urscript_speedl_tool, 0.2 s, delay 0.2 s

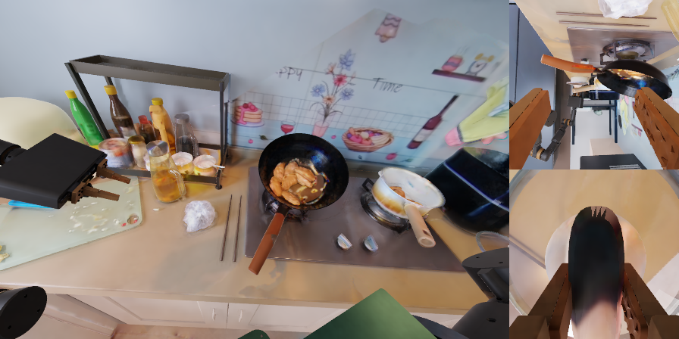R 825 367 206, 7 99 15, 59 8 -81, 20. L -266 314 264, 88 47 7, -8 0 100, 42. Base. Head -24 42. Camera 513, 8 65 76, 99 -12 0

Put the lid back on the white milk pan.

speedl(in_tool([0.008, -0.157, -0.183, -0.01, 0.04, 0.02]), a=5) # right
rq_move(206) # right
speedl(in_tool([0.000, 0.000, 0.000, 0.00, 0.00, 0.00]), a=5) # left
rq_move(105) # left
set_base([0.000, 0.000, 0.00])
set_head([0.00, 0.00])
